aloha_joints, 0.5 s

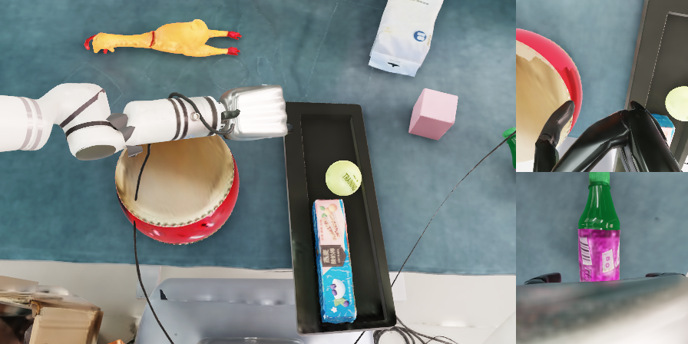R joints 53 -72 7 -57 62 55 -77, 385 -579 93, 13 21 -97, 34 -93 -16, 93, tips -22 71 137, -29 152 142, -31 76 88, -43 82 70, -59 83 58. L joints -71 -76 -17 -86 101 18 19, 430 -7 159, 1 1 -100, 13 -99 -1, 60, tips 28 85 126, 48 135 141, 41 79 87, 54 83 72, 65 79 56. Camera -2 -6 863, 45 -1 -89, -1 -100 0
[-1.243, -1.321, -0.304, -1.506, 1.768, 0.307, 0.340, 0.58, 0.028, 0.085, 0.126, 0.048, 0.135, 0.141, 0.041, 0.079, 0.087, 0.054, 0.083, 0.072, 0.065, 0.079, 0.056, 0.930, -1.257, 0.122, -0.994, 1.076, 0.954, -1.339, 0.89, -0.022, 0.071, 0.137, -0.029, 0.152, 0.142, -0.031, 0.076, 0.088, -0.043, 0.082, 0.070, -0.059, 0.083, 0.058]

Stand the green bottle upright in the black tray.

[-1.243, -1.321, -0.304, -1.506, 1.768, 0.307, 0.340, 0.55, 0.028, 0.085, 0.126, 0.048, 0.135, 0.141, 0.041, 0.079, 0.087, 0.054, 0.083, 0.072, 0.065, 0.079, 0.056, 0.923, -1.386, 0.121, -0.859, 1.062, 0.941, -1.337, 0.87, -0.022, 0.072, 0.137, -0.029, 0.152, 0.142, -0.031, 0.076, 0.088, -0.043, 0.082, 0.070, -0.059, 0.083, 0.058]
